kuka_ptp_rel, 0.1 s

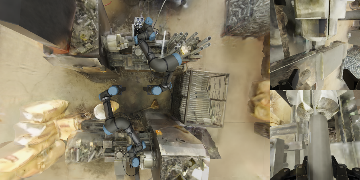R joints -67 -124 -78 -71 117 -62, 637 -14 1054, -20 42 -88, 97 -4 -24, 46. L joints 120 -141 -51 -47 59 -63, -935 60 1121, -65 20 -73, -74 3 67, 87. Camera 51 10 2105, -4 -1 -100, 0 -100 1

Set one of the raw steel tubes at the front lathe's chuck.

R: PTP_REL {A1 0.12, A2 0.05, A3 0.06, A4 -0.07, A5 0.00, A6 0.12}
R: GRIP(6.3)
L: GRIP(87.3)
